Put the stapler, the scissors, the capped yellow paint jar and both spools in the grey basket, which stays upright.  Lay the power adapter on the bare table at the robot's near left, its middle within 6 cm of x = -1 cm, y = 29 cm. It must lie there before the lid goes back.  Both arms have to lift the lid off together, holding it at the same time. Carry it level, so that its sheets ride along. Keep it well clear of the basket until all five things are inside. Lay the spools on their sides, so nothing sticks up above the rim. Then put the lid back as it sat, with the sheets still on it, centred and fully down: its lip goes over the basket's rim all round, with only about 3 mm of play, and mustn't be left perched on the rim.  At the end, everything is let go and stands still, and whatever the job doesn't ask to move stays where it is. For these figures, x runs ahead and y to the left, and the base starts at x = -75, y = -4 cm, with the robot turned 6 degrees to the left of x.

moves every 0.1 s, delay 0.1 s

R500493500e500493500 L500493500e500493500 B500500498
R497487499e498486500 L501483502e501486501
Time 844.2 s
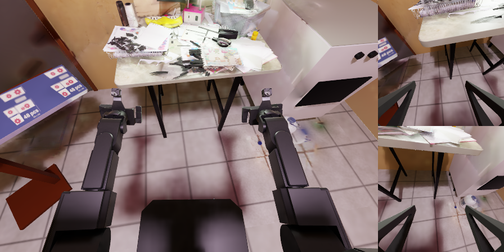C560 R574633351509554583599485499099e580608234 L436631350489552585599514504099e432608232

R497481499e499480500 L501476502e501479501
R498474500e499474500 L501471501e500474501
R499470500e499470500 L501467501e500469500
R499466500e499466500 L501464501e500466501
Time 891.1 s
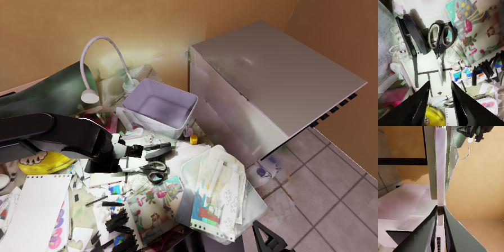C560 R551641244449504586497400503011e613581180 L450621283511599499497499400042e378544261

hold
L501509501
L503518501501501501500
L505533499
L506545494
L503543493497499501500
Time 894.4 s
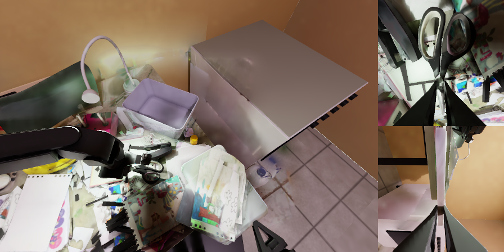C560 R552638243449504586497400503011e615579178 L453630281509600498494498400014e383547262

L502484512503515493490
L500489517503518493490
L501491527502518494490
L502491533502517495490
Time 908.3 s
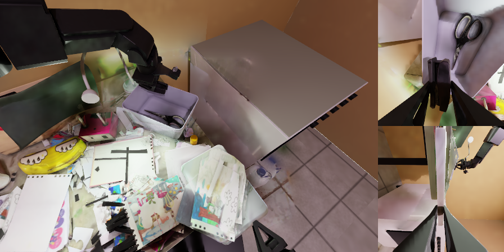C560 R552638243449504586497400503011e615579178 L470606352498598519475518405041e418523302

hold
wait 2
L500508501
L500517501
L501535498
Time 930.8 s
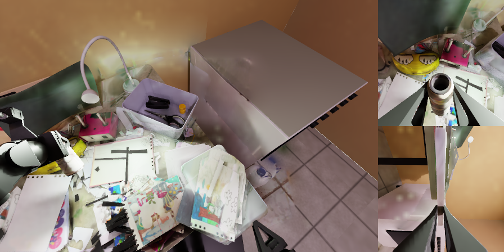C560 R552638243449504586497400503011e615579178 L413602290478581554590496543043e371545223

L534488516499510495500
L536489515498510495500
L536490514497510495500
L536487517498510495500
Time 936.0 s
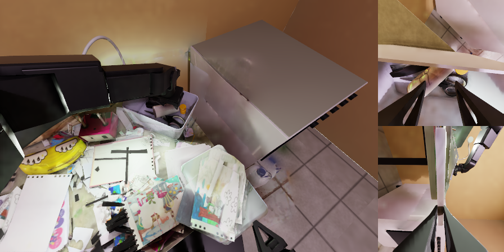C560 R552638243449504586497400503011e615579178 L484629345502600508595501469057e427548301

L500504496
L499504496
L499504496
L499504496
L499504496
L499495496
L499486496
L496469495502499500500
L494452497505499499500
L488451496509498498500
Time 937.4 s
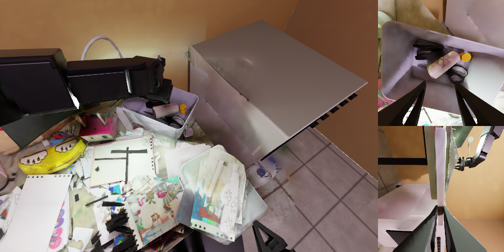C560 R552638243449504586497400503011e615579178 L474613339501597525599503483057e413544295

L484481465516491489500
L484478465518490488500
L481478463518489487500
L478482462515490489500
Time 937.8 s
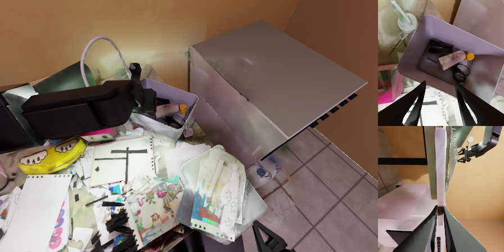C560 R552638243449504586497400503011e615579178 L464608326506585553600491503057e397555276

L474485463513489491500
L470486468512489494505
L466490469509489496505
L460492473508488498500
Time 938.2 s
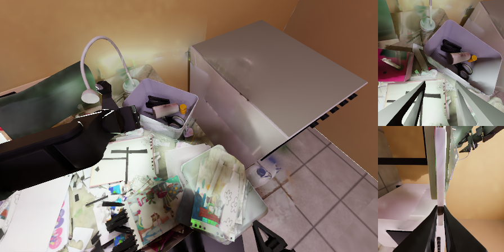C560 R552638243449504586497400503011e615579178 L451607313502575566597482518061e388565255

L456493475507487500500
L453495475506488503500
L452495477506488504500
L450497478505487506500
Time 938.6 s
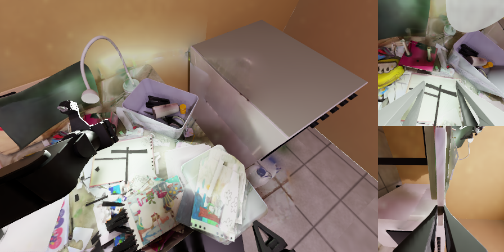C560 R552638243449504586497400503011e615579178 L432608302485570570592484535061e381566233

L450498479504487507500
L448499479504487508500
L444501478503487509500e495490454
L440504476502486511505
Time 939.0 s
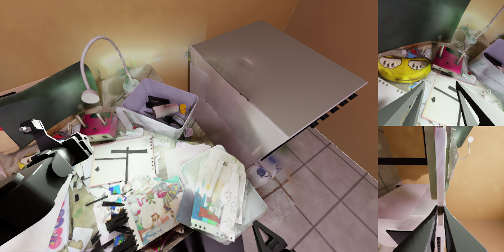C560 R552638243449504586497400503011e615579178 L412609292466564569586491550061e379563214

L437505476503484512505
L437505474504485511500
L437506471504485511500
L434507466504484512500
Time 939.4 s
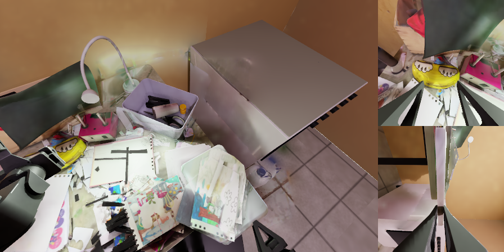C560 R553638243449504586497400503011e615579178 L391611283446553565577500564065e380560198

L435505468506485512500
L434504465506484511500
L434504464507485510500
L440501469508486509500
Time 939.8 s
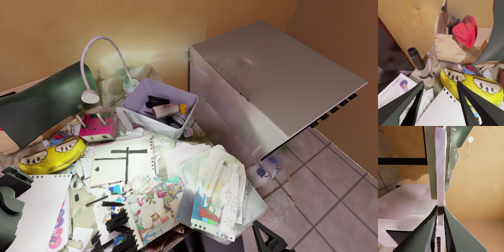C560 R553638243449504586497400503011e615579178 L367613269427538558563504577065e386559182

L445502469507486507500
L456502484506491504500
L461503492504493503500
L473501502502496502500
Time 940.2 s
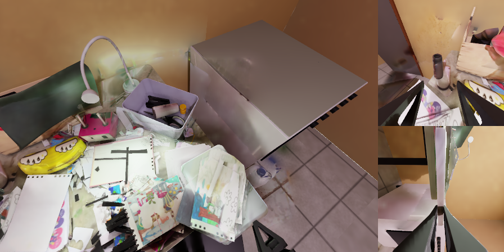C560 R553638243449504586497400503011e615579178 L349614259417527550552502585065e391561174

L483499507
L493495513503500500500
L496493513504501500500
L496492512503500500500
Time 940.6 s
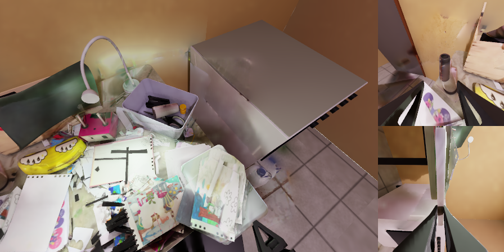C560 R553638243449504586497400503011e615579178 L344617258416526547550503587065e391562175

L496492510
L497492512503500501500
L497491512503501501500
L498493509
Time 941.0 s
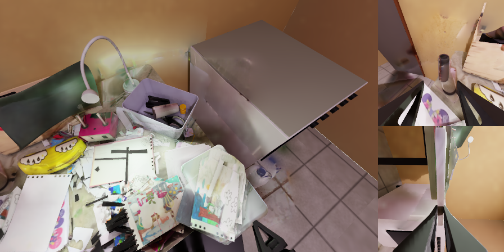C560 R553638243449504586497400503011e615579178 L343616259416526548550502587065e391562175

L498496504
L500499503
hold
hold
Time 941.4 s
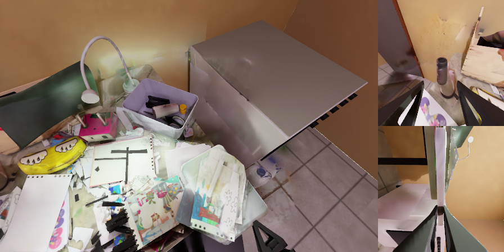C560 R553638243449504586497400503011e615579178 L343615260416525548550501586065e390562176

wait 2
L495503503500502500500
L489505506500505500500
L480508508500508501500
L475511508499509501500
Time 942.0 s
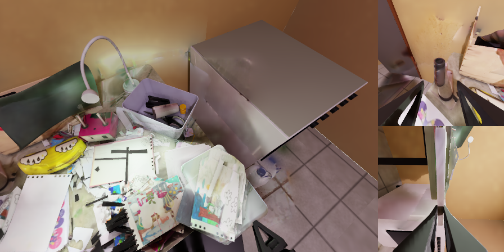C560 R553638243449504586497400503011e615579178 L340616265421524556558499581065e388561178

L469514508498506501500
L467514513498505502500
L473512514498502501500
L477510510
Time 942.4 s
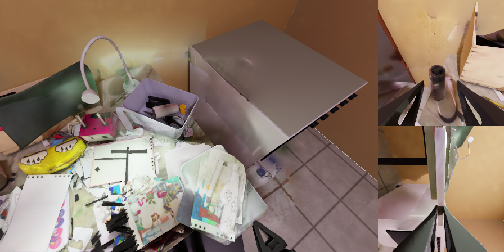C560 R553638243449504586497400503011e615579178 L330619270426524562564500577065e385559184

L487508507
L492507504
L497506500499501500494
L500504499499501500494
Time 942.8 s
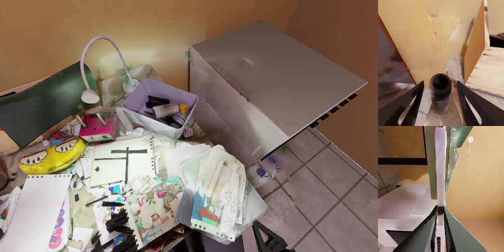C560 R553638243449504586497400503011e615579178 L324621273425524562564500577064e383560189

L501503499499500500488
L502503499499500500488
L502503500499501500488
L503503500499501500488
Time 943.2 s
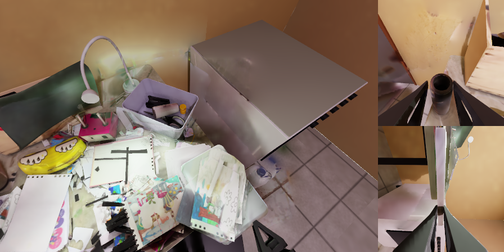C560 R553638243449504586497400503011e615579178 L324622273425524562564501577047e383560189

L501501499499500500488
L501500500500500500488
L501500501500500500488
L501500501500500500494
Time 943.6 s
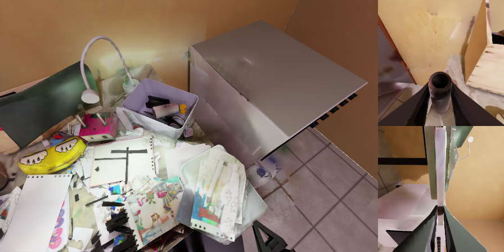C560 R553638243449504586497400503011e615579178 L324622273425524562564501577037e383560189

L501500501500500500494
L501500501500500500494
L501500501500501500504
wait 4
L501491500
L502482501
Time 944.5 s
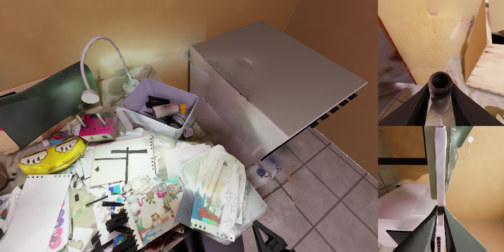C560 R553638243449504586497400503011e615579178 L324622273425525561564501577037e382559189

L506464503
L509451506
L520453509500503498500
L529461510499504496500
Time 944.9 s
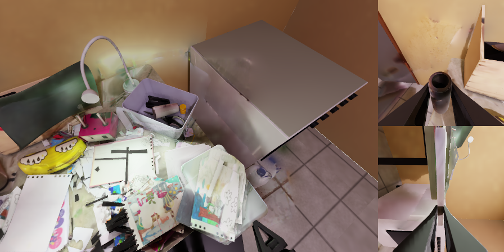C560 R553638243449504586497400503011e615579178 L325609272424527559562503578037e381552185

L545473509497506495500
L554482508495506494500
L567488509494508491500
L572489510493509489500
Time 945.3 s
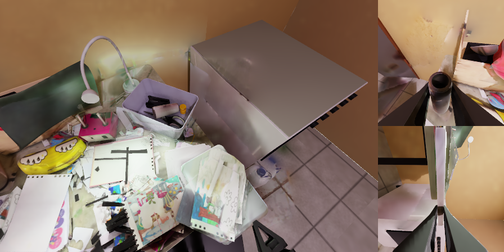C560 R553638243449504586497400503011e615579178 L340604273428537559565504576037e379546183

L578491510493509487500
L581491511493510486500
L584494514494511484500
L581492518495512485500
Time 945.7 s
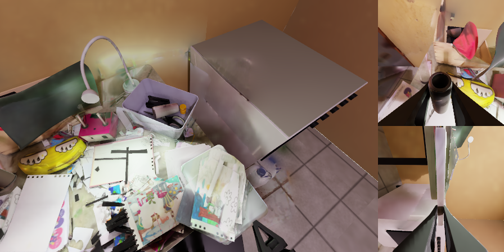C560 R553638243449504586497400503011e615579178 L366603275441557557570502571037e377542187

L575489524497512486500
L570490523497512487500
L561492521498512489500
L554494519499511489500
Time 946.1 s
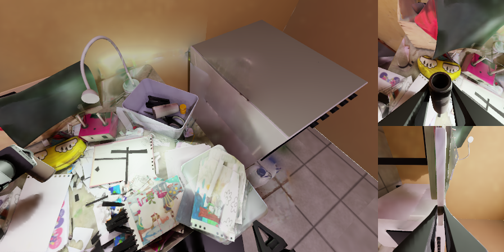C560 R553638243449504586497400503011e615579178 L393602282460572557578493562037e373545200

L547494517498510491500
L544494517499510492500
L543493517499511492500
L541494515498510493500
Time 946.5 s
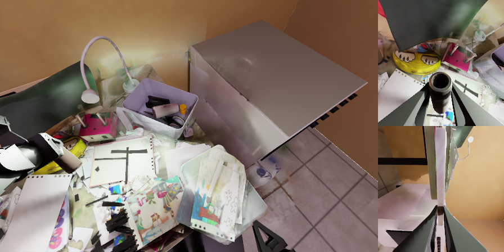C560 R553638243449504586497400503011e615579178 L410602289477578558584486552037e373550214

L542492516499510494500
L543492517499511493500
L545493517499512493500
L542492518499512494500
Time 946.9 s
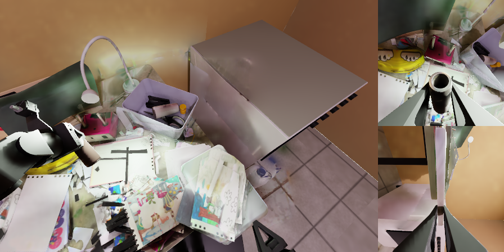C560 R552638243449504586497400503011e615579178 L427601296493583555590481540037e374553230

L541490519499512496500
L538490520498512497500
L536489521498512498500
L530490522498511500500
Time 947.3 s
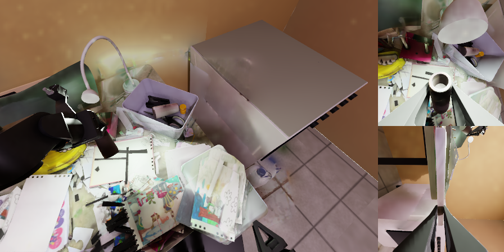C560 R552638243449504586497400503011e615579178 L440598302505585552594478527037e377552244

L527490524497511502500
L525490526497511504500
L522489530497511506500
L520491531495511507500
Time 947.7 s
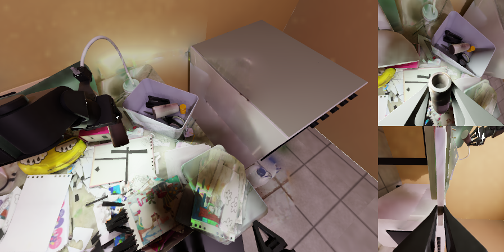C560 R552638243449504586497400503011e615579178 L450594309510589545598483512037e382546262

L514494538494511510500
L510497544494511512500
L504504548494509513500
L501509549493508513500
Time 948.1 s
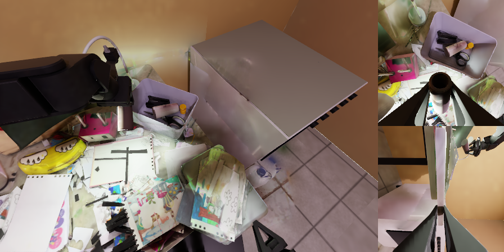C560 R552638243449504586497400503011e615579178 L457593325504595532600498492037e392533280

L501515547492507512500
L503515547494507510500
L510514544493506507500
L514513541492506505500
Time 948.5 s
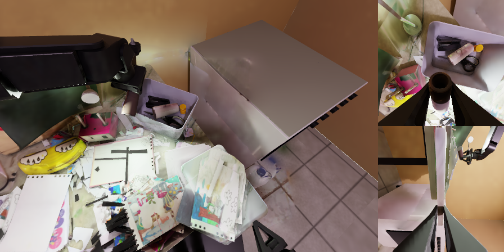C560 R552638243449504586497400503011e615579178 L459600340495598518597510477037e403528291

L520507537494505503500
L521504529494503501500
L517500519496502500500
L511498514
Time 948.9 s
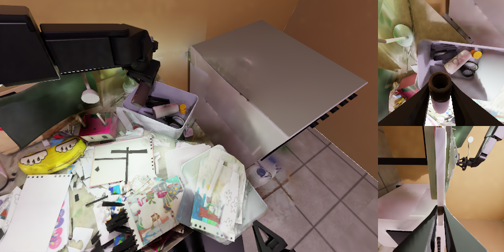C560 R552638243449504586497400503011e615579178 L465603349493599510595510469037e413528298

L506497507
L505497504e506494504
L506497502e505494503
L505496504
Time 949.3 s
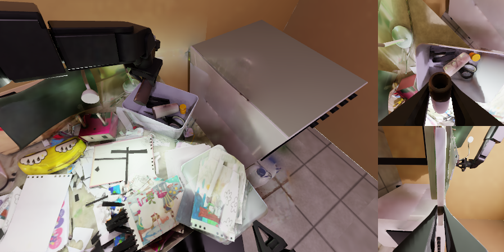C560 R552638243449504586497400503011e615579178 L466603351493599509595510470037e416527300

L506497503
L505497503
L505497502
L503497502
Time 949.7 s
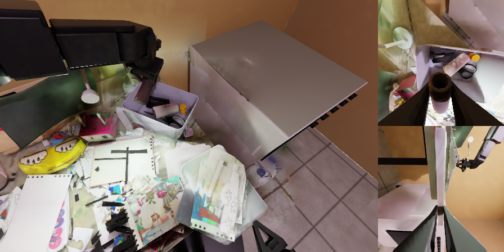C560 R552638243449504586497400503011e615579178 L467603351493599509595510469037e417527301

L501498501
hold
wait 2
L499507501498504500500
L498515502497506501500
